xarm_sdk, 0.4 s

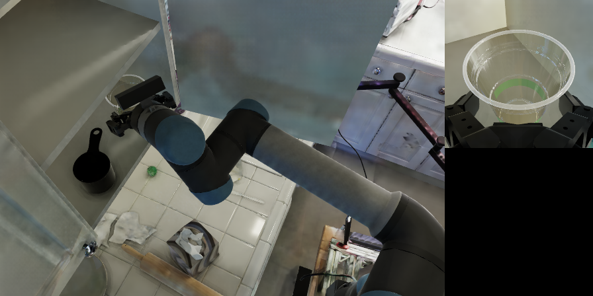R 677 -146 561, 65 -52 -56, -62 -79 1, 85. Camera 327 313 1263, 15 -50 -85, -96 -29 0
arm.set_servo_cartesian([676.6, -146.3, 561.2, 179.3, -56.0, -37.5])
arm.set_gripper_position(846)

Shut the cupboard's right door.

arm.set_servo_cartesian([635.4, -113.8, 593.8, 179.2, -56.0, -37.5])
arm.set_gripper_position(850)
